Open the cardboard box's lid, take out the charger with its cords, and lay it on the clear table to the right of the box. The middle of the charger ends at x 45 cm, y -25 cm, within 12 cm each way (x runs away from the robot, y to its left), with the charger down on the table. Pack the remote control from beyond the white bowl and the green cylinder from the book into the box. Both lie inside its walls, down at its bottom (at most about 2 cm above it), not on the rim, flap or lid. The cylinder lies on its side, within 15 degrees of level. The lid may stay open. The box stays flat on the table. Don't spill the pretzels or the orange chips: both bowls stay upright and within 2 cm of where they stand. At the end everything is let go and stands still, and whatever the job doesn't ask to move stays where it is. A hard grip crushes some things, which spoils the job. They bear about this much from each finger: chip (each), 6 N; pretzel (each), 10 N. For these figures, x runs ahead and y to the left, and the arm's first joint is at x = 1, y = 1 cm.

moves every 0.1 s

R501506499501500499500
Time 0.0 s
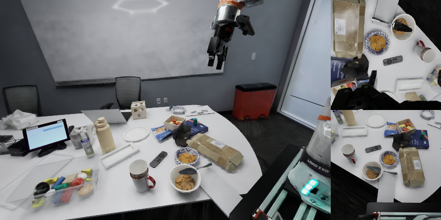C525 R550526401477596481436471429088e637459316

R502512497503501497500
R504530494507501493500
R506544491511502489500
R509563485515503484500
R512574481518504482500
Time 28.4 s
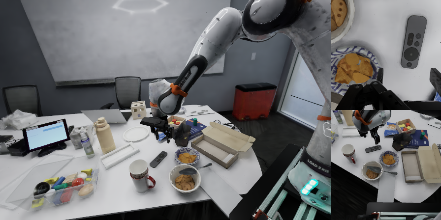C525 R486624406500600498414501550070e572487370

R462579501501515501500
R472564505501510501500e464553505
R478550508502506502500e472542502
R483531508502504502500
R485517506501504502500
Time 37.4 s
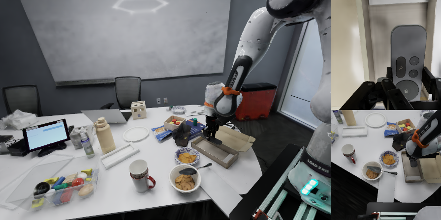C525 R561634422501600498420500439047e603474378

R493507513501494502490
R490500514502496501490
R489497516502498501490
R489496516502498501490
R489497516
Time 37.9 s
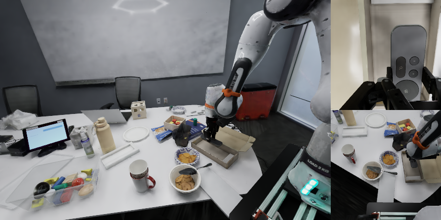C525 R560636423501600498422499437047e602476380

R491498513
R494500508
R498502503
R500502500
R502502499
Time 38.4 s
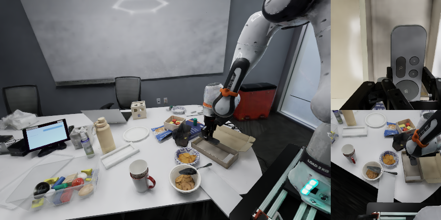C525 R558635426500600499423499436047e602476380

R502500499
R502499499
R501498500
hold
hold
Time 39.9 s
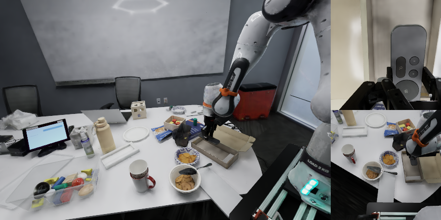C525 R558635426500600499423500436047e602476381

hold
R501500498
R501501498
R501508498
R501515498
R500532499
R499548500
R497554501
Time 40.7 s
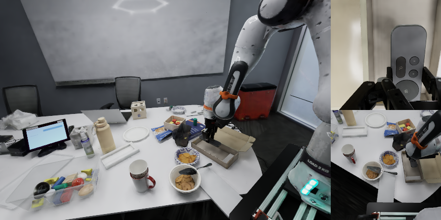C525 R560640424502600498424500435047e599479382

R495555503
R494548505
R493540507
R494529507
R494519507
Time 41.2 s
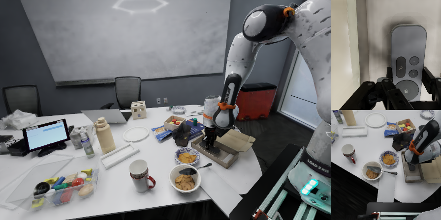C525 R560653424502600497424500435047e593488389

R495513506
R495510506
R496509505
R496509504
R497509502501501501514
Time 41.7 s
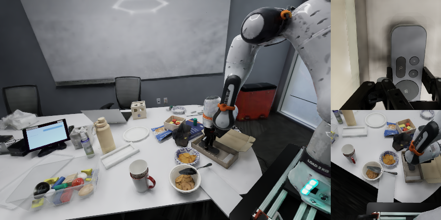C525 R559654425501600498423500436047e592490390

R498507501501501501514
R499505501501501501514
R499501501500500500508
hold
R500498500
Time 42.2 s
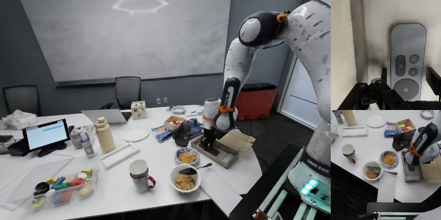C525 R558656426500600499423500436061e592492391

R501498499
R501498498
R501498498
R501498498
R501498498
R501498498
R500498499
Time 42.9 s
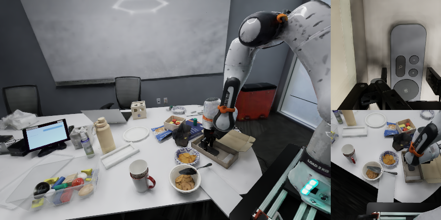C525 R559656425501600499423500436061e592492391

R500498500
R501498500
R501498501
R501498500
hold
hold
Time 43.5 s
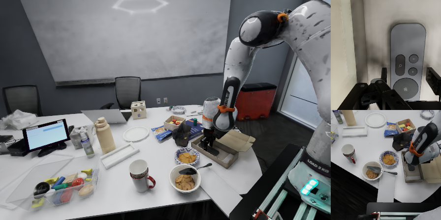C525 R558656425501600499423500436061e592491391

hold
hold
hold
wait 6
R500494501
R500488501
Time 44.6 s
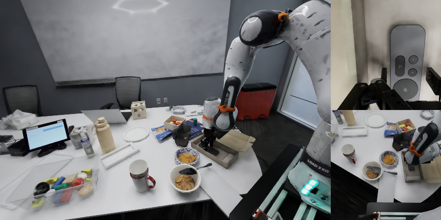C525 R559655425501600499423500436061e593490390

R500472500
R501457500
R502440503504499504500
R504428506508499507500
R510428522513498511500
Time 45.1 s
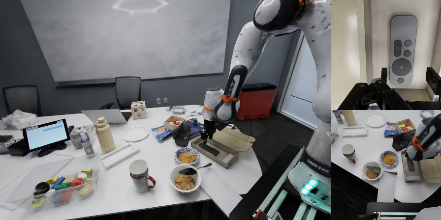C525 R558639428496600503424499435061e601480384

R514431536515497514500
R518448555516497515500
R520464569515497515500
R517478578515497515500
R511487583515496516500
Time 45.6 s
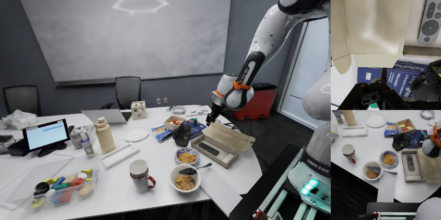C525 R566620449480595522427501431061e616473380

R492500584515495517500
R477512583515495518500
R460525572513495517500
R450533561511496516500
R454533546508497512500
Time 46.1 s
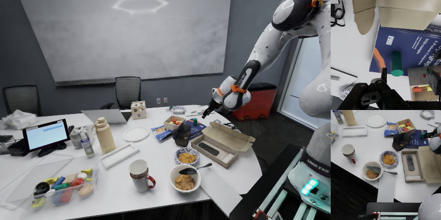C525 R561621473463586535431500427061e624485393

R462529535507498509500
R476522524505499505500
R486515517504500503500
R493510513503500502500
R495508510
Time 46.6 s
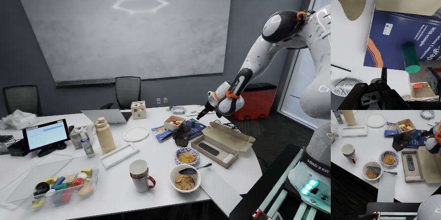C525 R555625478458582538433499426061e622494400

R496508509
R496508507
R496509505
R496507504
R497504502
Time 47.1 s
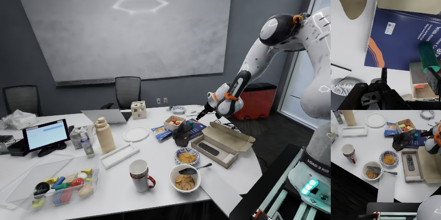C525 R554627480457581539433500426061e621496401

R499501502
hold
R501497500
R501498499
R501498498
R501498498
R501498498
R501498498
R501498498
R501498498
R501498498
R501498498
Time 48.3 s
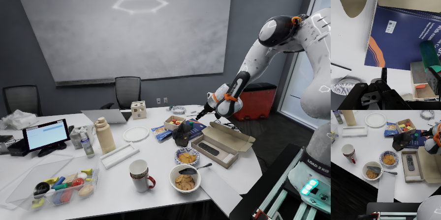C525 R553628481457581540432500426061e620497401

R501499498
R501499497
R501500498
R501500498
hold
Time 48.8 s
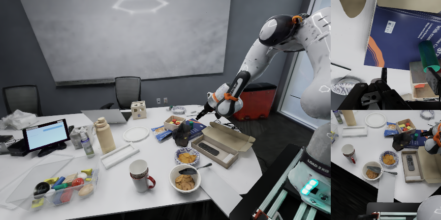C525 R553627480457581539433500426061e621496401

hold
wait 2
R500501501499497500500
R499501500499494500500
R496501500500485501500
R493502501501476502500
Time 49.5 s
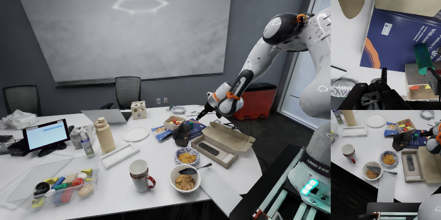C525 R553627477455583534438499421061e628498401

R491503504502466504500
R489504510503460507500
R486502517503457511500
R481501521503456514500
R476503520503456515500
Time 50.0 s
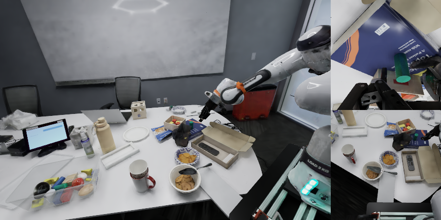C525 R554627474447585505487497401061e659517400

R472506517502456515500
R472508514501460513500
R475508513501465511500e471544519
R475513512501477509500e467528518
R474517511501487506500
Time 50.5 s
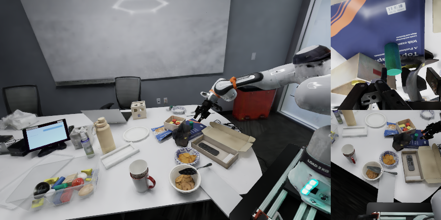C525 R547629474442578479531497405061e659535404

R475522508502494504500
R478528505501497502500
R482529505e478512509
R485528507e479510508
R490521511502501503500
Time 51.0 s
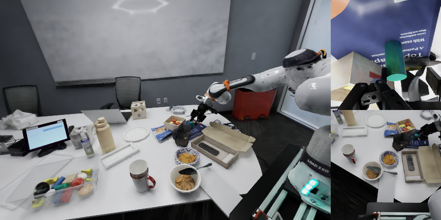C525 R540634471443578475536496407061e652538407

R494515513503502502500
R497510514503502502500
R499508513503502502500
R500508512502502502500
R499508512502501502500
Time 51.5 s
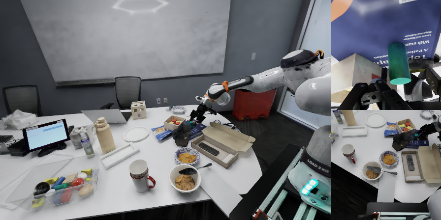C525 R539636472442578476536498407061e651538407

R499508510502501502460
R498506507501501501460
R497504503501500501460
R497502500500500501460
R498500500500500501462
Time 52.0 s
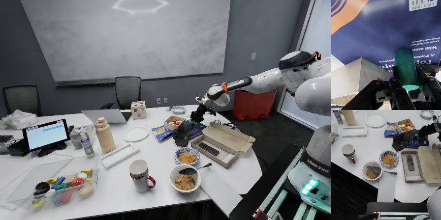C525 R539638475441577478535500406030e650539408

R500499499500500500470
R500499499500500500471
R500499499500500500471
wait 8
R501493499
R501487499
R504476496501500496490
R509467492502501491490
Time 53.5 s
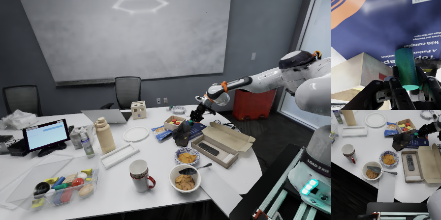C525 R538635475440577478535501406030e649536408

R519462485506502478490e492421493
R528460479510503465490e476393488
R537463470514503455490
R545467465517504448490
R552474455521501448490
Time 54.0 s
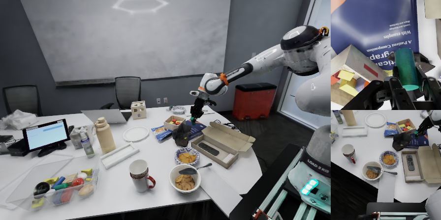C525 R541625466471595487534498406030e642511405

R558480446523498450490
R562490436523494455490
R564497429522491460490e438416441
R563503426521489465490e442432442
R559504425520488468490
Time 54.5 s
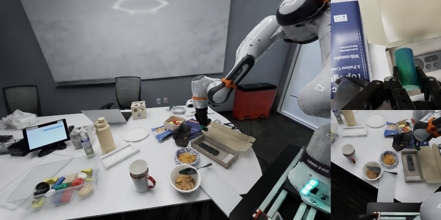C525 R556627440519598510546500411029e621484392

R553503426520488471490
R550502428520488472490
R544500437519488474490
R539499445518489477490
R529496464515492483490
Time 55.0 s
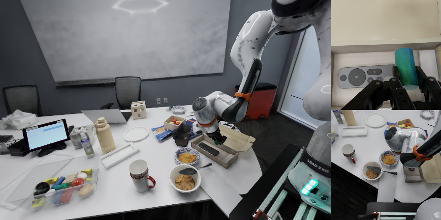C525 R570633411545583531561497420030e606478383

R521495479513494488490e474495485
R513493496509497493490e484495488
R508492505507499497490
R505491510506500499490
R505491511506500499490
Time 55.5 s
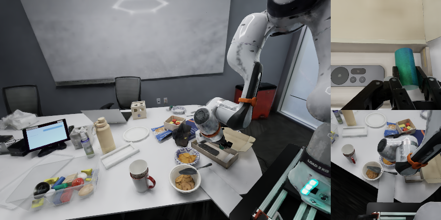C525 R574633405550578538564496423030e600478381

R504491511505500500490
R503491510505500500490
R502491507504500500490
R502493504503500500490
R501496502
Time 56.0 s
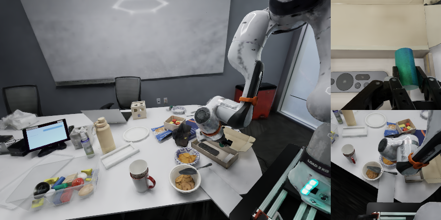C525 R575631407550577541564499423030e600476380

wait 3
R500502499
R500502499
R499502499
R499502499
R499502499
R499502499
R499502499
R499502499
R499502499
R499502499
hold
hold
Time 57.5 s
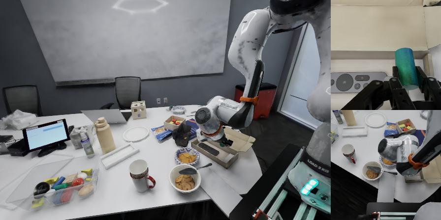C525 R575631407550576541564500423030e600476380

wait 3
R499508502
R499515501
R500532501
R500547501
R500550500
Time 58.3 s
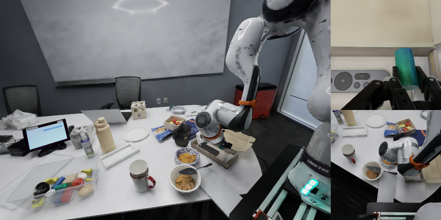C525 R575638408549577542564500423030e598481385

R499547499
R498539499
R498531501
R498519502
R499510502e489509502
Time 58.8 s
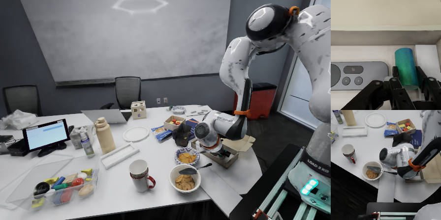C525 R575651407550577540563499423030e594493393

R499503502e491503498
hold
hold
hold
R501499500501500499514
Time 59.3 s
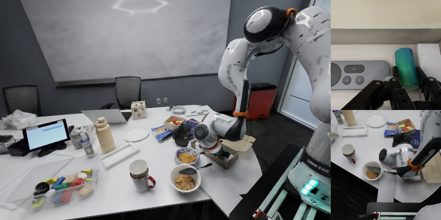C525 R574651408550577541564499423030e593494393

R501498500501500499513
R501498500501500500513
R501498500500501500507
R501498500
R501498500
R501498500
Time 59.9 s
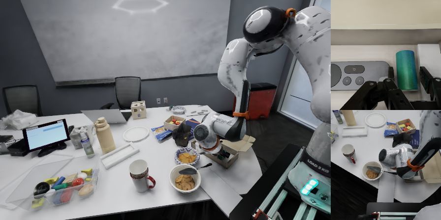C525 R574651408550576541564500423043e592494393

hold
hold
hold
hold
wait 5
R501493499
